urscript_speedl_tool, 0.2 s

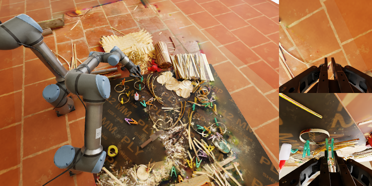R 9 981 762, 67 64 -36, 53 -8 84, 17. L -1032 773 960, 0 100 0, -100 0 6, 12. Camera 1051, 0 85 52, 100 0 0

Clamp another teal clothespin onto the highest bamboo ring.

speedl(in_tool([0.018, -0.002, 0.015, 0.00, 0.00, 0.00]), a=5) # right
rq_move(254) # right
speedl(in_tool([0.000, 0.000, 0.000, 0.00, 0.00, 0.00]), a=5) # left
rq_move(222) # left
